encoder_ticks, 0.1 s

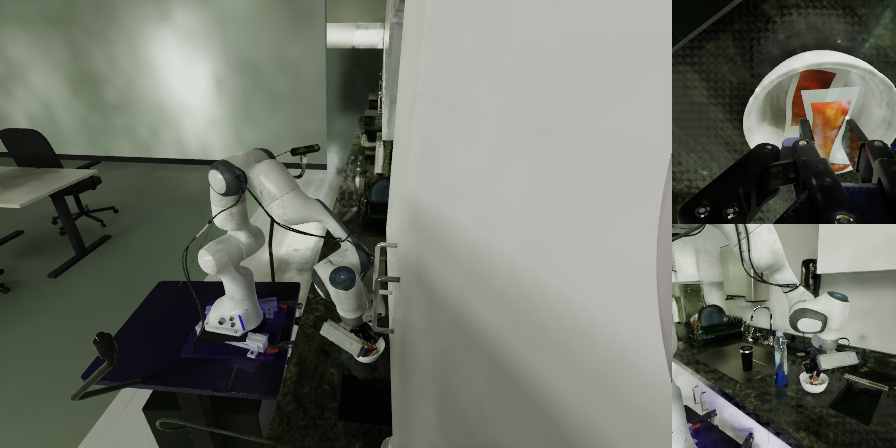R joints -34 6 3 -137 32 141 -108, 462 -213 64, 22 26 -94, -77 63 0, 28. Camera 388 -977 902, -2 88 -47, 100 3 0
1662,2112,2084,490,2414,3654,825,28

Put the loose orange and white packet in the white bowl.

1662,2145,2088,496,2428,3679,806,0
